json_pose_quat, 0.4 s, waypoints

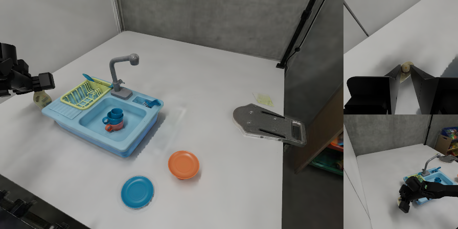R 535 395 110, 50 44 -75, 67 -74 0, 15. Camera 206 -359 576, 65 28 -71, 40 -91 1
{"arm": {"position": [0.535, 0.395, 0.110], "rotation": [0.125, -0.873, -0.335, -0.333], "gripper": 0.015}}

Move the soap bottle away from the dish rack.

{"arm": {"position": [0.534, 0.396, 0.094], "rotation": [0.125, -0.873, -0.336, -0.332], "gripper": 0.009}}
